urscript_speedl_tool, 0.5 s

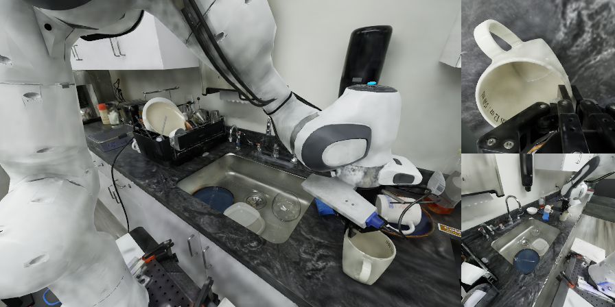R 279 394 330, 15 99 2, -43 5 90, 6. Camera 489, -2 45 89, 100 5 0

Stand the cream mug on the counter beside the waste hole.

speedl(in_tool([-0.003, 0.000, 0.003, 0.00, -0.01, 0.00]), a=5)
rq_move(177)
